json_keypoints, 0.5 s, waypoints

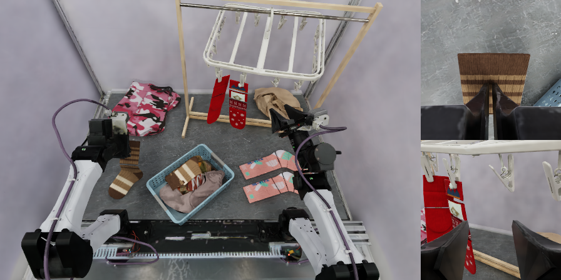R 292 -239 371, 86 32 39, 34 -94 0, 49. L 269 295 169, 70 -8 -71, -8 -100 3, 3. Camera -193 1 891, 57 -2 -82, -1 -100 2
{"right": {"points": [188.0, -277.4, 324.0, 279.8, -207.0, 371.1, 303.6, -272.0, 370.9]}, "left": {"points": [184.0, 304.3, 253.8, 267.6, 283.5, 169.5, 269.5, 306.0, 168.8]}}

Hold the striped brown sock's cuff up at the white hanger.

{"right": {"points": [193.2, -278.7, 325.5, 284.6, -207.9, 372.9, 308.8, -273.8, 373.0]}, "left": {"points": [190.3, 306.1, 312.1, 285.7, 260.2, 254.7, 292.2, 279.6, 253.5]}}
